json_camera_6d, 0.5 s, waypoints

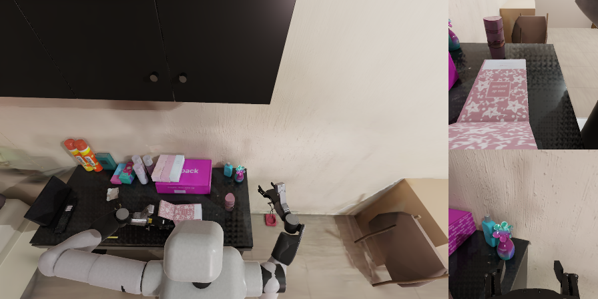R 239 208 1101, -28 -51 81, 96 -18 22, 70. L -306 422 1107, 85 28 45, 10 75 -65, 27. Camera 1167, 3 -66 -75
{"right": {"position": [0.239, 0.208, 1.101], "rotation": [-0.038, -0.838, -0.544, 0.958, -0.184, 0.218], "gripper": 0.070}, "left": {"position": [-0.306, 0.422, 1.107], "rotation": [0.521, -0.597, -0.610, 0.096, 0.751, -0.653], "gripper": 0.027}}

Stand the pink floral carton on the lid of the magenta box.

{"right": {"position": [0.239, 0.208, 1.101], "rotation": [-0.038, -0.838, -0.544, 0.958, -0.184, 0.218], "gripper": 0.070}, "left": {"position": [-0.272, 0.435, 1.123], "rotation": [0.520, -0.598, -0.610, 0.088, 0.748, -0.658], "gripper": 0.026}}
